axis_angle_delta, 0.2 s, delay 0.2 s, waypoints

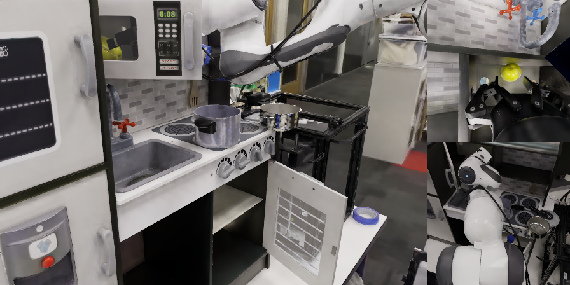R 855 260 780, 93 18 -32, -20 98 0, 70. Camera 156 884 886, 53 -77 -36, -82 -58 1

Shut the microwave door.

position: -6.6 -1.0 1.0; rotation: 0.24 -0.22 0.95 0.3; gripper: 6.5
